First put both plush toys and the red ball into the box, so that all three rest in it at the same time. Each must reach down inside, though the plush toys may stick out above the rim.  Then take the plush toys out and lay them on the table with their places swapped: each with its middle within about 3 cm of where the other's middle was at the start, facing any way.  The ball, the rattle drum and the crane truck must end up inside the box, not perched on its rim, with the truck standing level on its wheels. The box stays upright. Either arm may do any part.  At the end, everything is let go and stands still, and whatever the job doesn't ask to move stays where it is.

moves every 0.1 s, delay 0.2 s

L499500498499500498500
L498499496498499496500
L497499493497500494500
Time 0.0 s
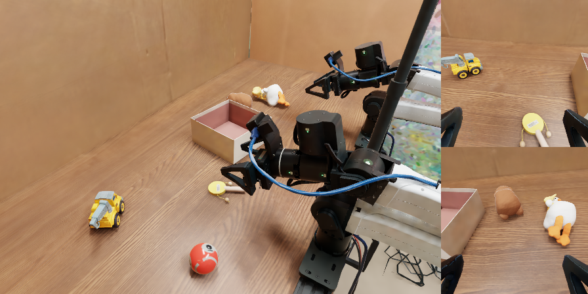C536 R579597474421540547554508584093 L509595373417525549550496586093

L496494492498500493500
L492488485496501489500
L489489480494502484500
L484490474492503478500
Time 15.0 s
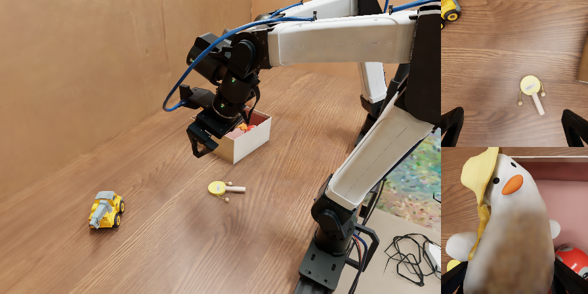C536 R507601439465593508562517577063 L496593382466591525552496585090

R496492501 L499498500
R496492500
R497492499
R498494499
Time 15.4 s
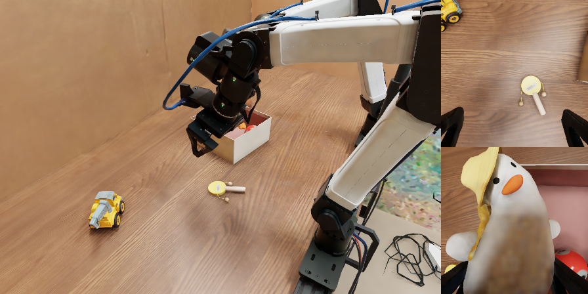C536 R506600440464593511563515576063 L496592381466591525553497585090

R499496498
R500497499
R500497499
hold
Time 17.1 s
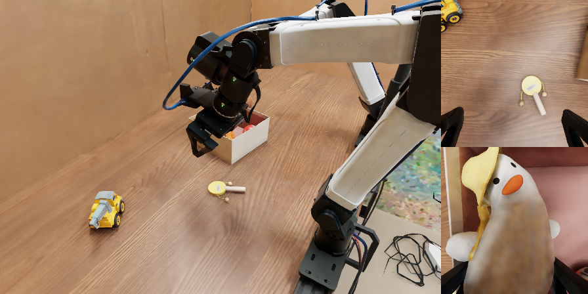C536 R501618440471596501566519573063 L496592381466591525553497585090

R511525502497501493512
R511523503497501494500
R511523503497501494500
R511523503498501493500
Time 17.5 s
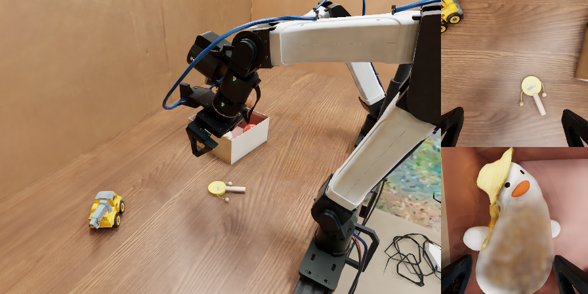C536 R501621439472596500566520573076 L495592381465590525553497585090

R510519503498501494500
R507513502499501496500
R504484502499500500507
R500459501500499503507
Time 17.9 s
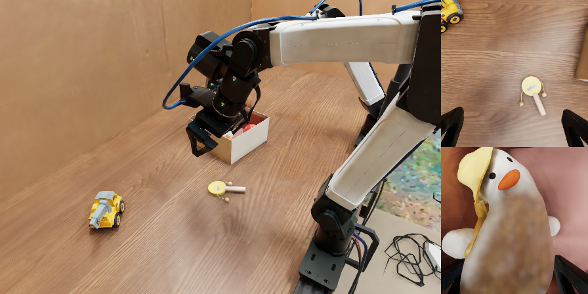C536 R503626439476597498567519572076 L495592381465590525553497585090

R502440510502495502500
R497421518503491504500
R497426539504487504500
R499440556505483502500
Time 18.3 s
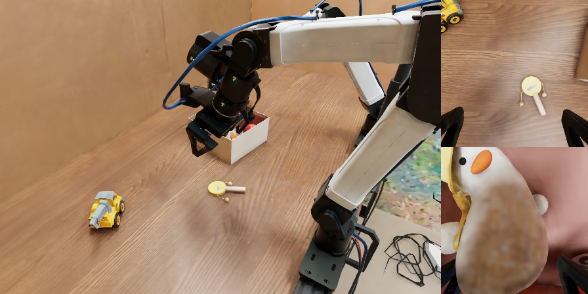C536 R509623441487599497568511572082 L495592381465590525553497585090

R504453568506481499505
R506461571507478498505
R505471570507477498505
R507477570508476497500
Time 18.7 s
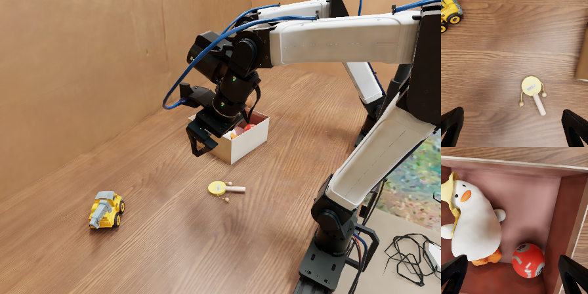C536 R512606460491600499561506579086 L495592381465590525553497585090

R506470571513476503500
R504462573518477509500
R507483563516479504500
R507502553513481499500
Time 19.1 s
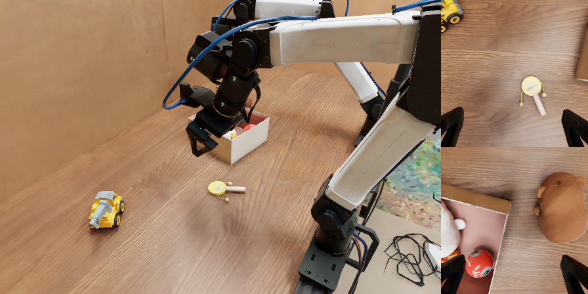C536 R516600483494600503547500588089 L495592381465590525553497585090

R506514532509483494500
R505526516505485490500
R502523507503490492500
R500511503503493496500
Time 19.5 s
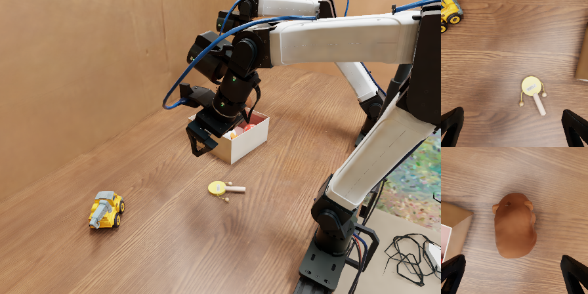C536 R518602499493599511534492594089 L495592381465590525553497585090

R499498502504495499500
R498494502504496500500
R499494502503497500500
R498494501503497500500
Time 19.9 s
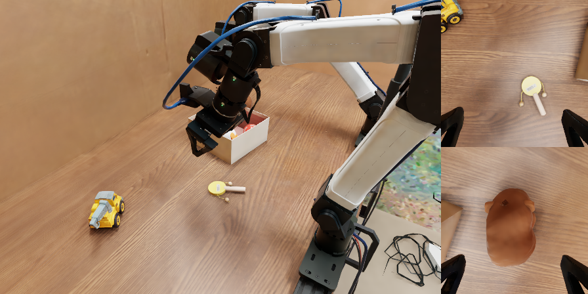C536 R519608500499599510529490595089 L495592381465590525553497585090

R498494501503498501500
R498494501
R498494501
R499494499
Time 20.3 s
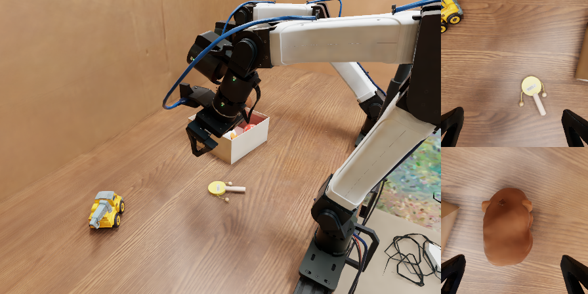C536 R520608500499599512527489596089 L495592381465590525553497585090

R498494499
R498495499
R498495499
R498495499
R499495499
R499495499
R499495499
R500496499
R500497499
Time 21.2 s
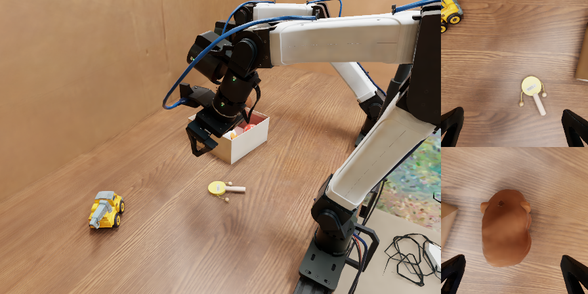C536 R519607501499599513527488596089 L495592381465590525553497585091

hold
hold
R501503499
R501503499
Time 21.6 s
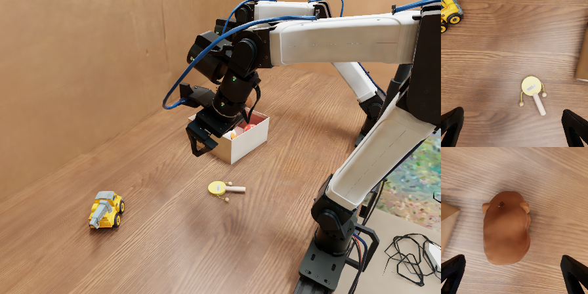C536 R519606501497599514527487596089 L495592381465590525553497585091

R501503500
R501503500
R501515499499501497500
R501526498499501494500
R498539498500503493500
R495551500501504491500
R498560502500504490493
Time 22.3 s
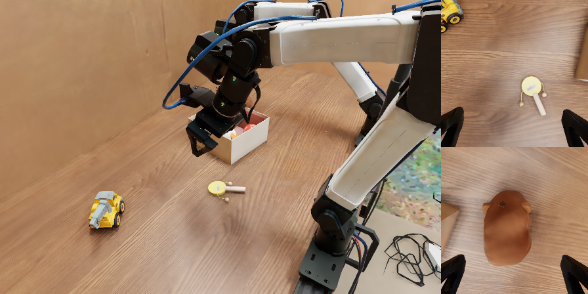C536 R519607500497599514527487596089 L495592381465590525553497585091

R502561503500504491493
R505550504500503493494
R507542504500503494500
R503530504500502496495
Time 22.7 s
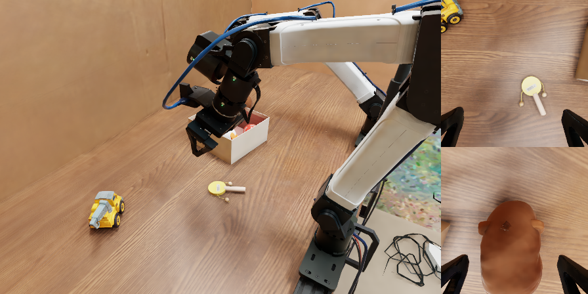C536 R516619500501599516528485595082 L495592381465590525553497585091

R501521505500502497500
R501517504500502497495
R501517504500502497500
R501517504500502497500
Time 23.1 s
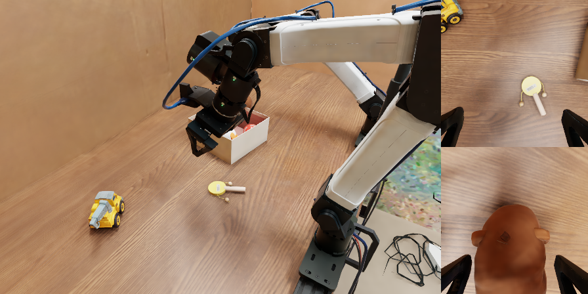C536 R516623501501599516528484595077 L495592381465590525553497585091

R501517504500502497500
R501517504499502497500
R501517503499502497500
R501514503
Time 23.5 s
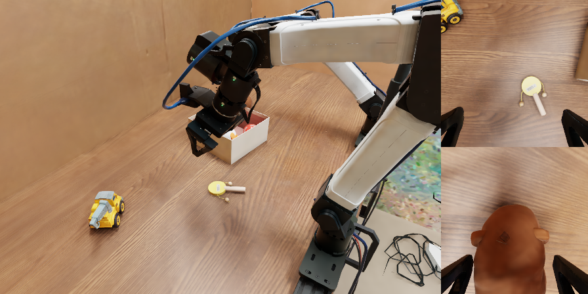C536 R516623501502599517528484595075 L495592381465590525553497585091

R501507503
R500500504
R499498503
hold
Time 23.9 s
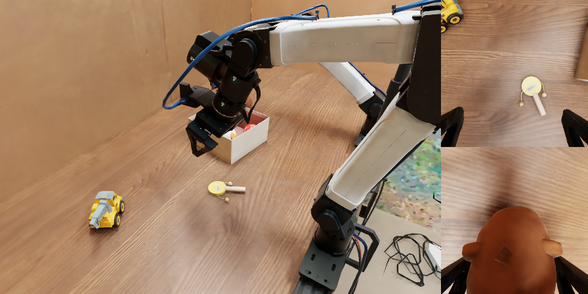C536 R516627501504599516529484594075 L495592381465590525553497585091

R501501500500500500460
R502501499500500499460
R502502499500500499460
R502502499500500499460
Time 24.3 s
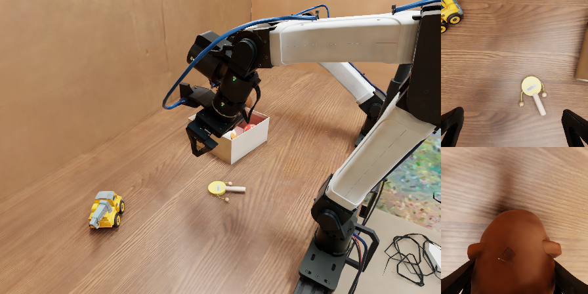C536 R516626501503599516529483594056 L495592381465590525553497585091

R502502500500500500460
R502502499
R502502499
R504490498499500498490
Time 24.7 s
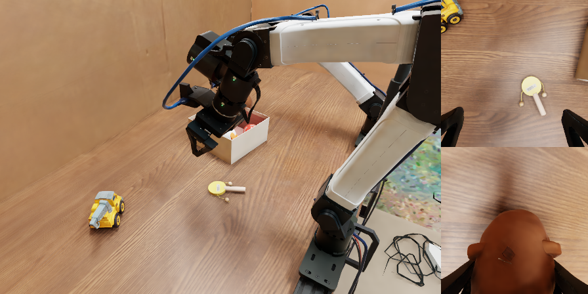C536 R515627501503599516529483594056 L495592381465590525553497585091

R505480497
R501450499502500504490
R494424503506500512490
R491404498509505519490
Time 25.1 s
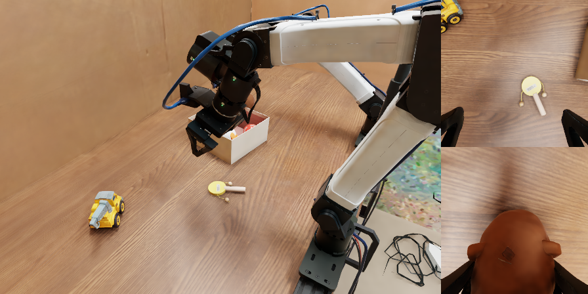C536 R518625500507599515528484594056 L495592381465590525553497585091

R488386493511510526490
R486394471509515527490
R484413448505517524490
R483444426498518518490
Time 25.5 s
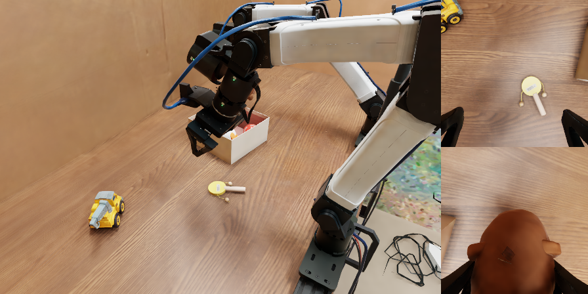C536 R517604500496598521536482591056 L495592381465590525553497585091

R483467417494520514490
R484492427492521509490
R485508439492521505490
R490518464494519501490
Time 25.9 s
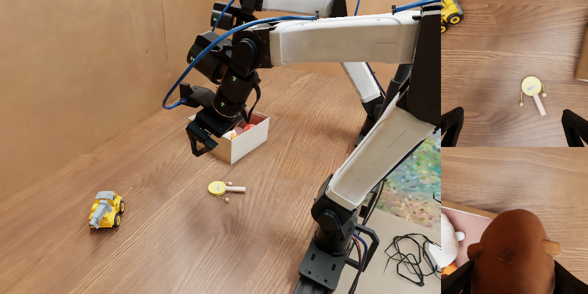C536 R511590476486597522550488586056 L495592381465590525553497585091

R493528481495516497490
R496520493496511498490
R497506496498506500490
R497495496498503503490
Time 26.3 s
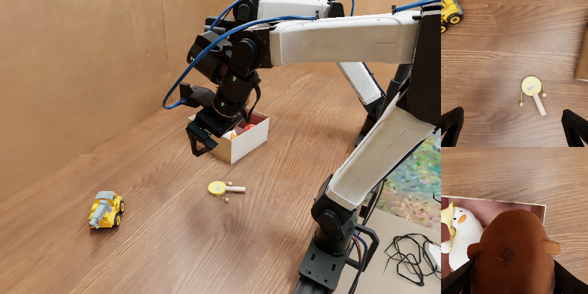C536 R508597465491598519564491577056 L495592381465590525553497585091

R497493496499501503490
R497493496
R497493496
R497493496
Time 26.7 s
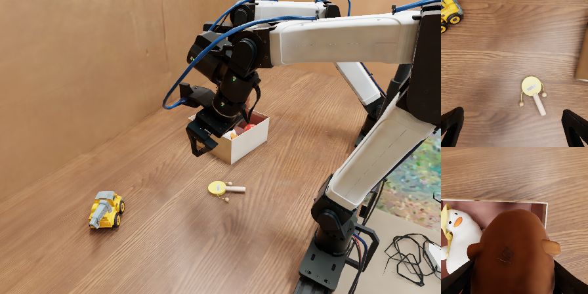C536 R508599465492598519567491574056 L495592381465590525553497585091

R497493497
R497494497
R498495498
R499496498
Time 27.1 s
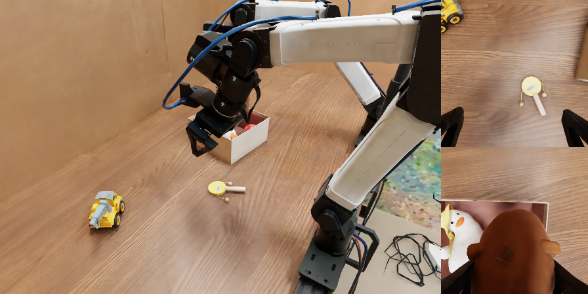C536 R508599464491598518567492574056 L495592381465590525553497585091

R499497499
R500497500
R500498500
R501498501
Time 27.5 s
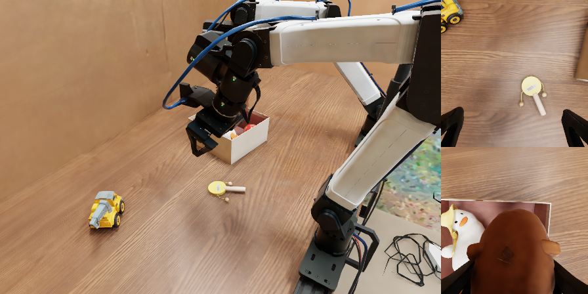C536 R508598464491598518567493574056 L495592381465590525553497585091

R500498501
R501498501
R501498500
R500498500
R501498501
R500498501
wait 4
R499500503500497500490
R498503505501494499490
R497506507502490498490
R496508508503487497490
R497520509502489494490
R498531510501493492490
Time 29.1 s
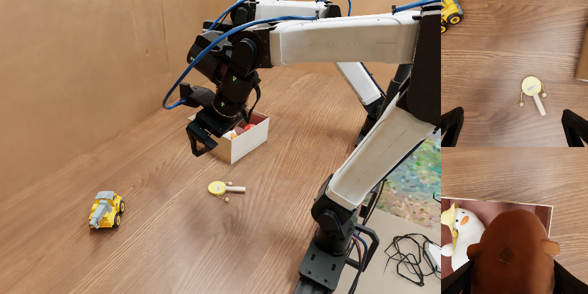C536 R507598464489598518562492578056 L495592381465590525553497585091

R498543510500497490490
R499556509499499488490
R501563507499499486490
R503564506498500486490
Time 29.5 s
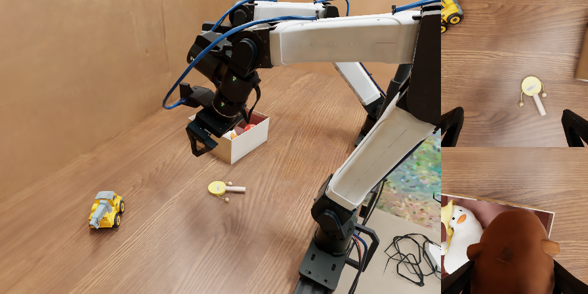C536 R506601465491598518556490582056 L495592381465590525553497585091

R506560505498500486490
R506557506499500487490
R507552507499500489490
R507549507499500489490
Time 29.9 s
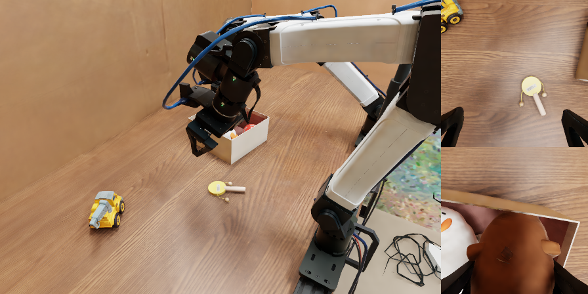C536 R506613464499599516554487583056 L495592381465590525553497585091

R509542507500500490518
R510538506500501490518
R509531506500501492515
R509530507500501492500
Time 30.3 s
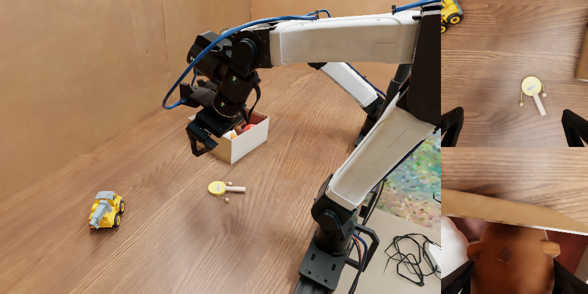C536 R506619464502599516554486583065 L495592381465590525553497585091

R507510505500501496510
R505490504501501500510
R504474501502506504513
R502458499502511509508
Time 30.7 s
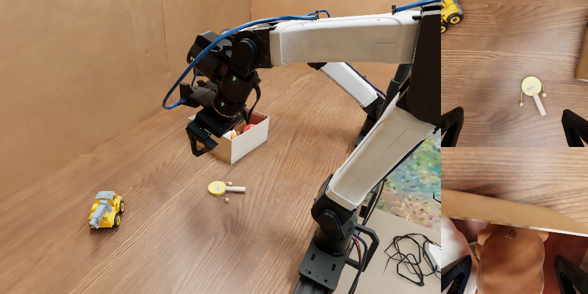C536 R506619464502599516554486583079 L495592381465590525553497585091

R501460498502513510507
R500470498502513508500
R502490498502509502500
R502503498502506499500
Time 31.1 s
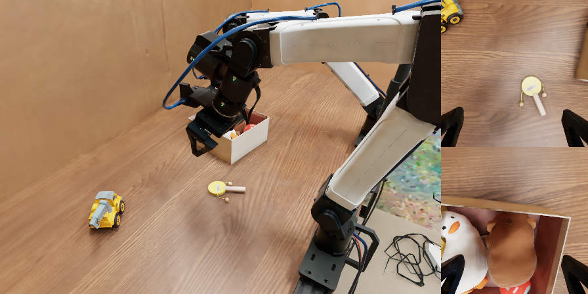C536 R505606465493598517562491578091 L495592381465590525553497585091

R502506500502503498500
R502507501502502498500
R503507501502501497500
R503507501502501497500
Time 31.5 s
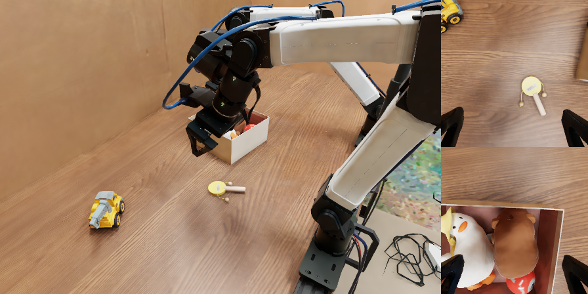C536 R505604464492598517566493575092 L495592381465590525553497585091

R502507501502501497500
R501506501
R500506501
R499507501
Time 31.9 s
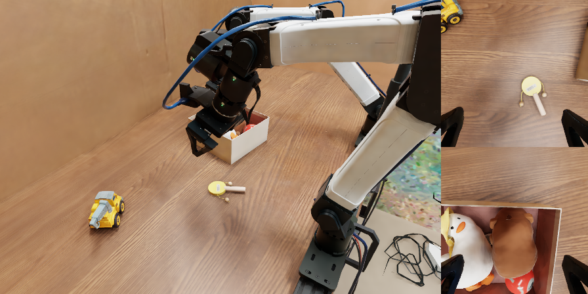C536 R506604464493598518566491574092 L495592381465590525553497585091

R500508500
R500508500
R500507499
R500504499
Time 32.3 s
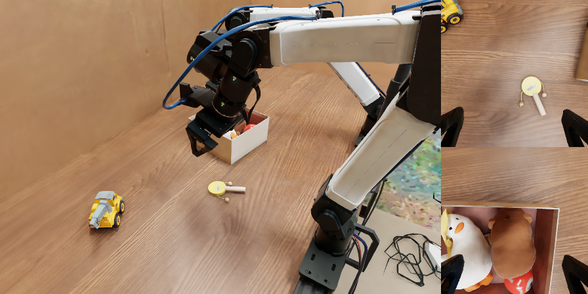C536 R506604464493598519567490574092 L495592381465590525553497585091

hold
hold
hold
R501518500499498497500
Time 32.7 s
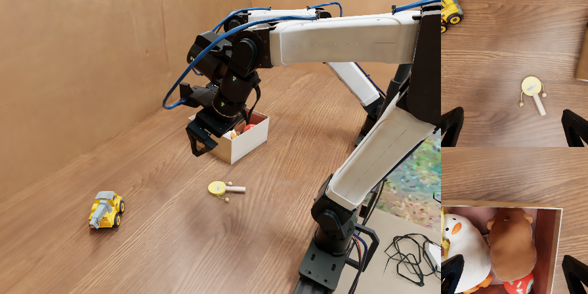C536 R506605464495598519566489574092 L495592381465590525553497585091

R501536500499496493500
R502551499499493489492
R505559499498491486492
R505551500498492488492
R505541501498493491500
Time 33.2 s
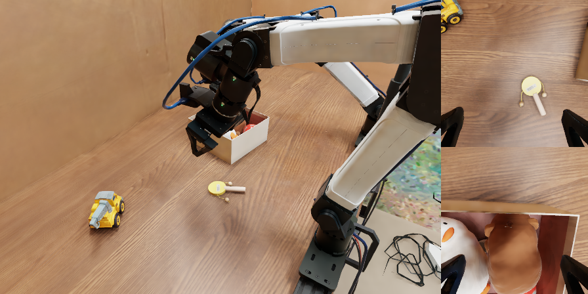C536 R505614464499598519564486576087 L495592381465590525553497585091

R504531502498495494495
R505527503498497494500
R503512503498498497500
R501498503499498500500
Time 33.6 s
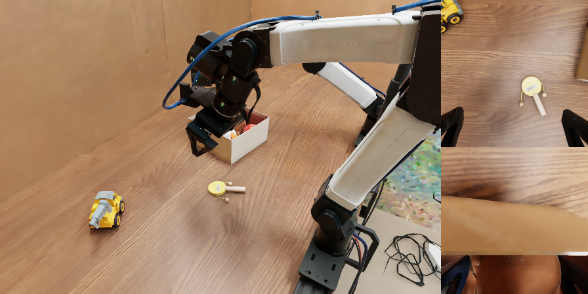C536 R506626464507598518558481579079 L495592381465590525553497585091

R500495503499499501495
R500495503499499501495
R500495503
R500495503
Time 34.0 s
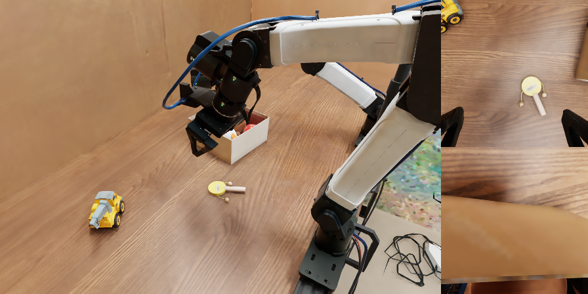C536 R506628464508598518558481579075 L495592381465590525553497585091

R500495503
R500495503
R500495502
R500495500
R500495500
